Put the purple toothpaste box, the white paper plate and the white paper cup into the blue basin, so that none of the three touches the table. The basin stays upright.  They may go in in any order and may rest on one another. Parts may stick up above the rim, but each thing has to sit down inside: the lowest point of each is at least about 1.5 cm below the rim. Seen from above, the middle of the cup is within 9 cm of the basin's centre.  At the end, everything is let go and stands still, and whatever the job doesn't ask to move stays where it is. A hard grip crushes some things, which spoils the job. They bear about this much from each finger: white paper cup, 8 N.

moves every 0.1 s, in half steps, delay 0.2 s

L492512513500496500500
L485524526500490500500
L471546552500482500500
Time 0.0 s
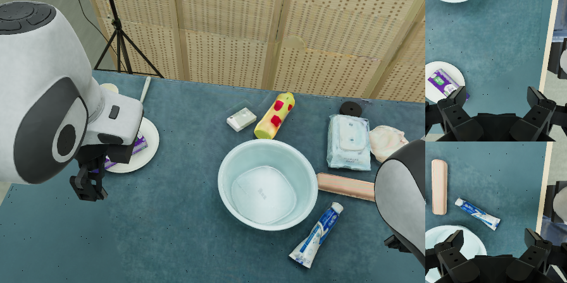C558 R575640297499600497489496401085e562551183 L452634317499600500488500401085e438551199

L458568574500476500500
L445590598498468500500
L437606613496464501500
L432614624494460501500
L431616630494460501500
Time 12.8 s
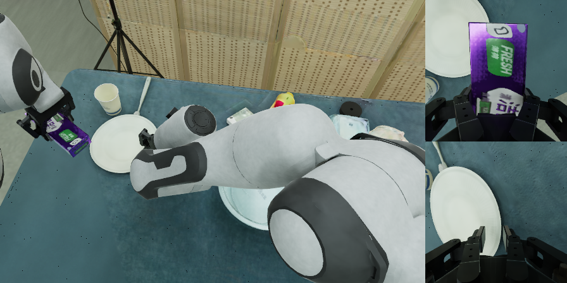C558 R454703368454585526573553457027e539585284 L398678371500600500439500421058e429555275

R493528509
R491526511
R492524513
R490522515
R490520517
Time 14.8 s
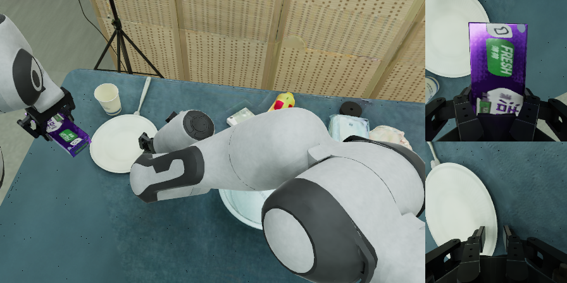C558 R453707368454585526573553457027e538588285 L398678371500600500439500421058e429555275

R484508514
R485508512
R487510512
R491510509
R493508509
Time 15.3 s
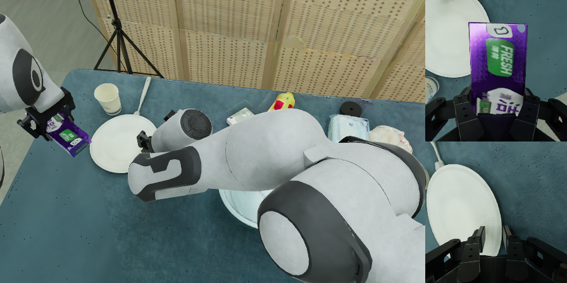C558 R452706369454584528573554458027e537588284 L398678371500600500439500421058e429555275

R495506507498502500473
R495504507498502500473
R497500506496502501476
R497496506496502501485
R497498504496502501491
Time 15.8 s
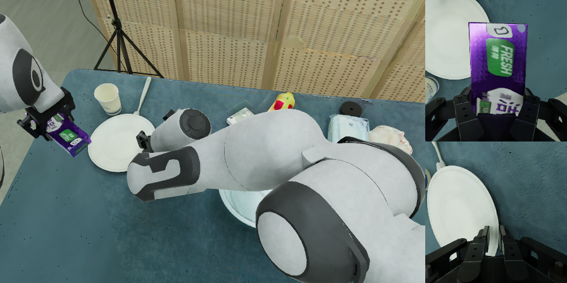C558 R451706369454584528573554458012e537588284 L398678371500600500439500421058e429555275

R498502500496502501491
R498504498496502499491
R499504496
R499504496
R499506496
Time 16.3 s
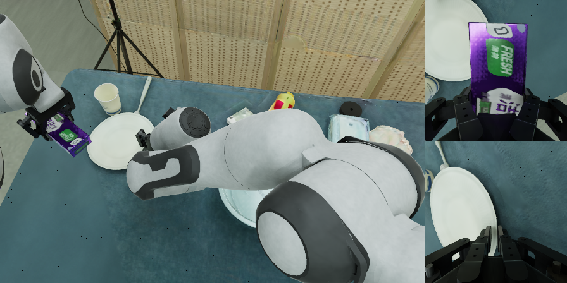C558 R451705370454584529573554458009e537588284 L398678371500600500439500421058e429555275

R499504496
R502504498
R502504498
R504504497
R504504497
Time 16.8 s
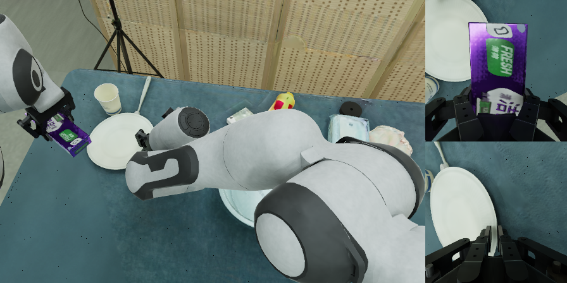C558 R451705370454584528572554457009e536588284 L398678371500600500439500421058e429555275

R504504497
R504504497
R504504497
R504504497
R502504498
R502502498
hold
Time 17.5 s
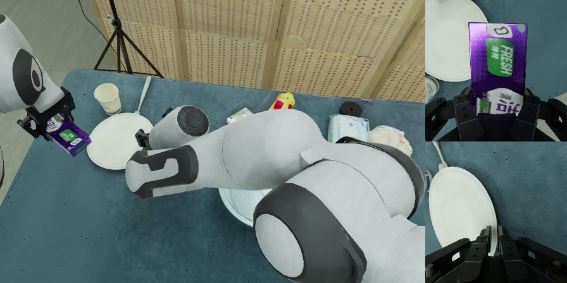C558 R451705370454585528572553456009e536588284 L398678371500600500439500421058e429555275

hold
hold
hold
hold
hold
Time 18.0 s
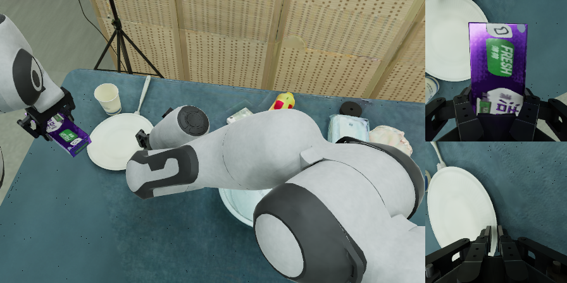C558 R451705370455585527573553456009e536588284 L398678371500600500439500421058e429555275

R500478498
R502458498
R502426498
R504398497
R507380495
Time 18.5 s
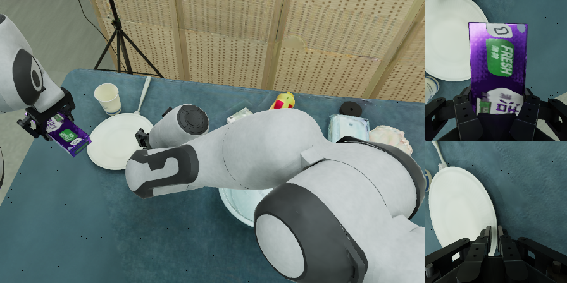C558 R451704370455585527573553456009e536587283 L398678371500600500439500421058e429555275

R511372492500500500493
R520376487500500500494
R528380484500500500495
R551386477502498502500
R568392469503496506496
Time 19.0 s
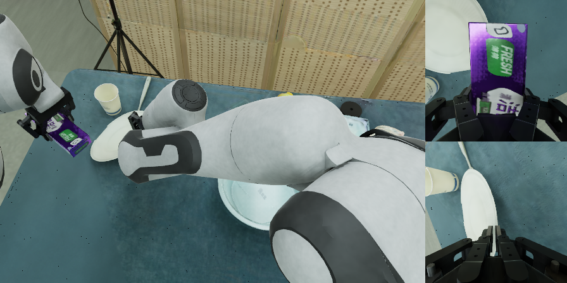C558 R450685371454585527572553456004e540576277 L398678371500600500439500421058e429555275

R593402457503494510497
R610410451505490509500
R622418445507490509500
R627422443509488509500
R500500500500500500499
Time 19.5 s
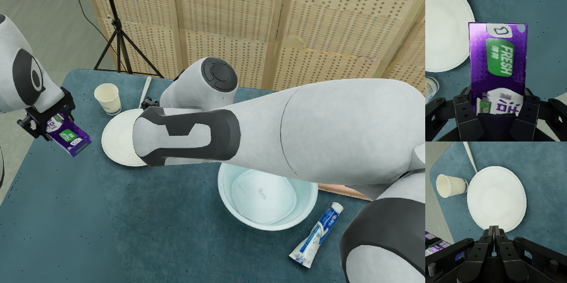C558 R463668367451583527570556456002e551564270 L398678371500600500439500421058e429555275

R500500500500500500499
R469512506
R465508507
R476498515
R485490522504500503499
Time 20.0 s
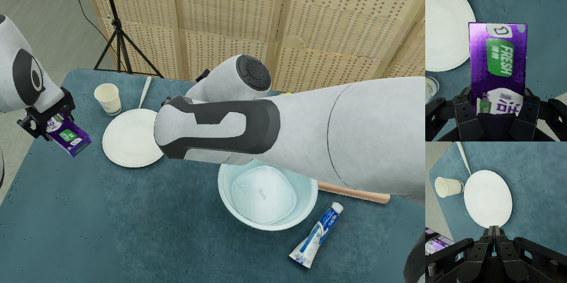C558 R472665363449583525570556456002e558558265 L398678371500600500439500421058e429555275

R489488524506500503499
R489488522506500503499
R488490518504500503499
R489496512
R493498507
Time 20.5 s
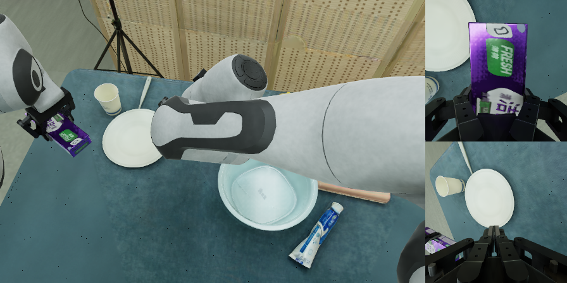C558 R471664364449582525570557457002e557559266 L398678371500600500439500421058e429555275

R496500503
hold
hold
hold
hold
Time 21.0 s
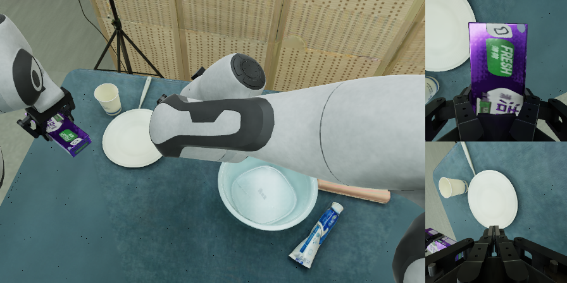C558 R470664366448582526569558457002e557560267 L398678371500600500439500421058e429555275

hold
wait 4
R499518506500498500526
R496534513502496498526
R490564528501492496523
R483588541501488496515
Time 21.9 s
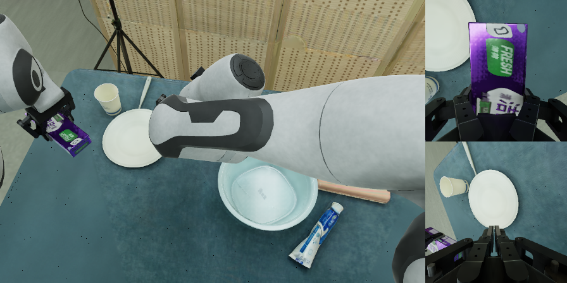C558 R470664366448581526570558458008e557561268 L398678371500600500439500421058e429555275

R475610556501486496506
R468624565503484496500
R466620561503486496500
R467610555504488497500
R470594546502492498500
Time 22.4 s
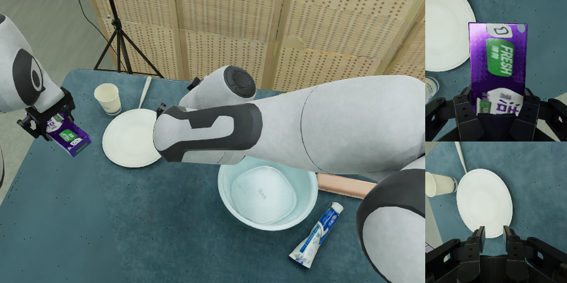C558 R468680370449583522575555464027e555570277 L398678371500600500439500421058e429555275

R473582540
R476568533
R480560529
R483538524
R489520520
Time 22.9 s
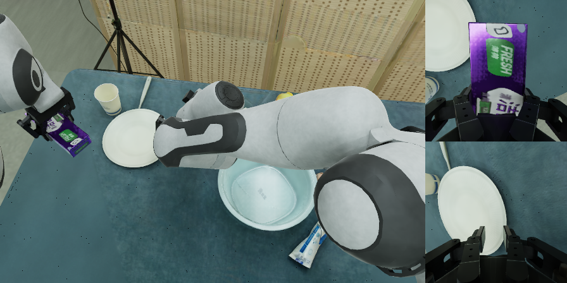C558 R465697374449584520577555467027e552583286 L398678371500600500439500421058e429555275

R492506519
R494500517
R496498515
R496500513
R495502509
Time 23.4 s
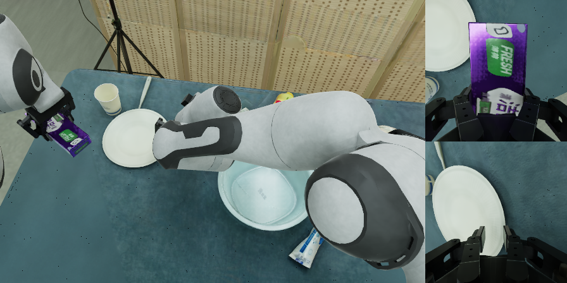C558 R463701376449583520577555468027e551587289 L398678371500600500439500421058e429555275

R497504506
R498504502
hold
hold
hold
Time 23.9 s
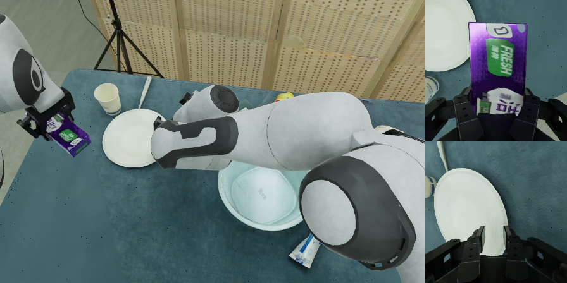C558 R463702377449584521578555469027e549588289 L398678371500600500439500421058e429555275

hold
hold
hold
hold
hold
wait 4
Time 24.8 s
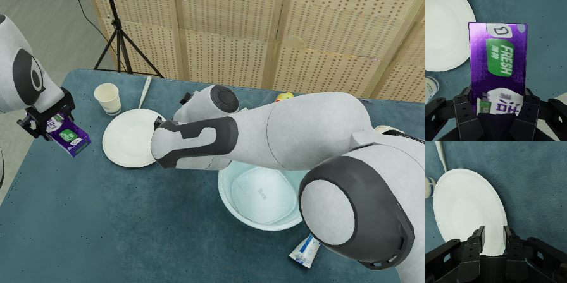C558 R463702378449584521577555468027e549588289 L398678371500600500439500421058e429555275

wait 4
R505498495
R511500492
R515502490500500498500
R517506488
R516512486
R516512486
R513514488
R507516491
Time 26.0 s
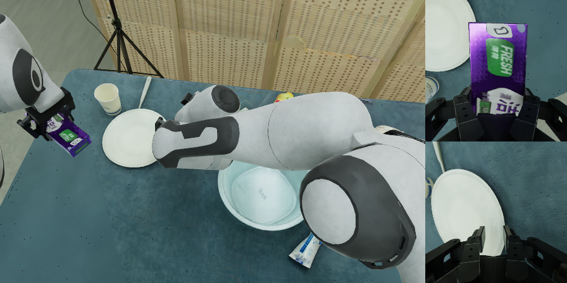C558 R464703377450584521577554468027e550588289 L398678371500600500439500421058e429555275

R503518494
R501522496
R499524496
R498524498
R498522500
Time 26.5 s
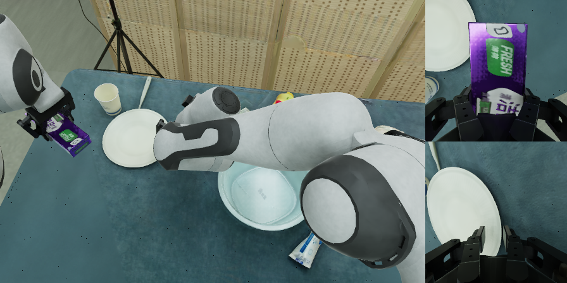C558 R464704376450584520578554467027e550589289 L398678371500600500439500421058e429555275

R497520504
R495516507
R495516507
R495514509
R493514509
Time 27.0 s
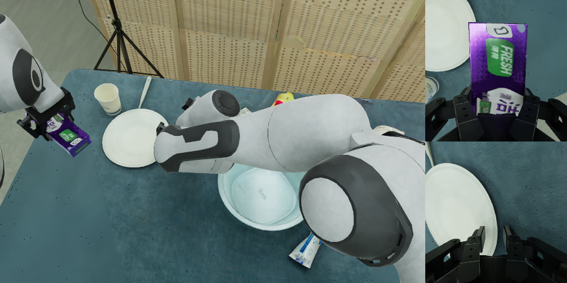C558 R464706375450585519578553467027e550590290 L398678371500600500439500421058e429555275

R493514511
R493512511
R495512511
R495512511
R495512509
R495512509
R495512507
R500500500500500500500
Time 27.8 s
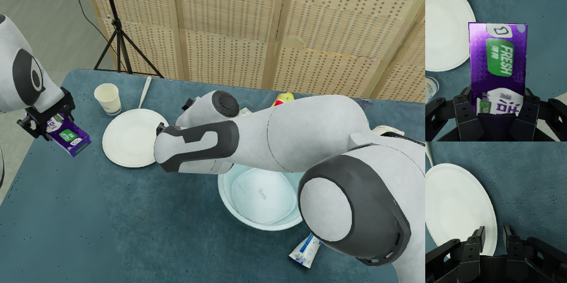C558 R464707376450585519578553467027e550590290 L398678371500600500439500421058e429555275

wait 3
R497504504
R491506507
R491506507
R491506507
R489506506
R490506503
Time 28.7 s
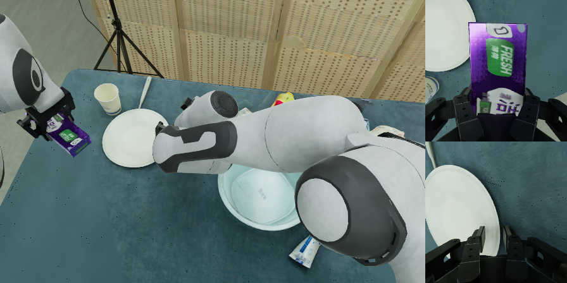C558 R463707377450584520578554468027e549591290 L398678371500600500439500421058e429555275

R490506501
R494504501
R496504499
R496502499498500498473
R498500498498500498473
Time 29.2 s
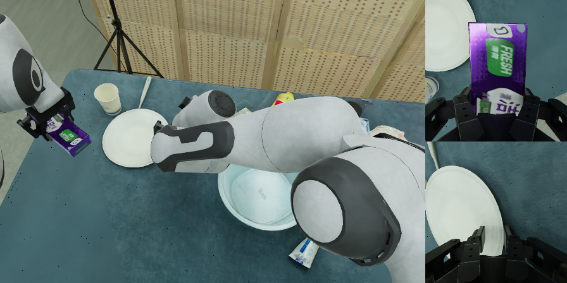C558 R462707378450584521578554468027e548592290 L398678371500600500439500421058e429555275

R498496498498500498476
R500488498498500498485
R501488496496500499488
R505494493496500499489
R507496489496500499489
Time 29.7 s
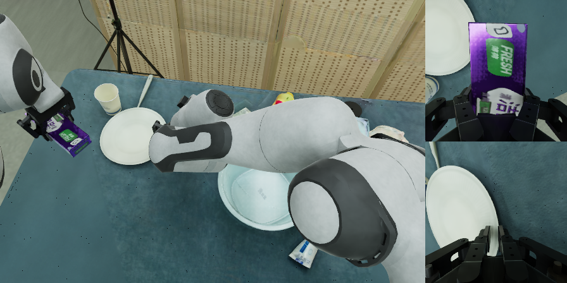C558 R461706379450584522578555469011e547592290 L398678371500600500439500421058e429555275

R509498489
R509498489
R509498489
R509498489
R509498489
R509498489
R509500491
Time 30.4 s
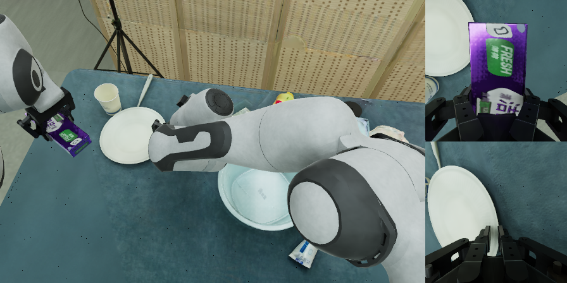C558 R460706379450584522577555468011e547592290 L398678371500600500439500421058e429555275

R509502491
R507502493
R507502493
R505502495
R504502497
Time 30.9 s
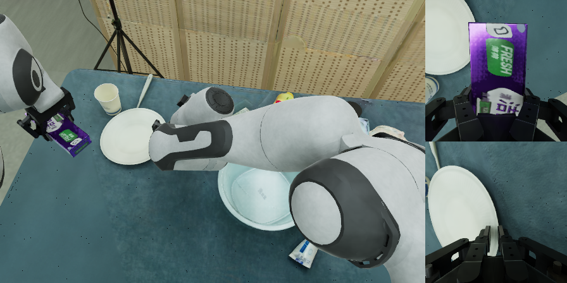C558 R461705378450584520578554468011e547591290 L398678371500600500439500421058e429555275

hold
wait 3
R498488502
R498474502
R498460502
R496448503
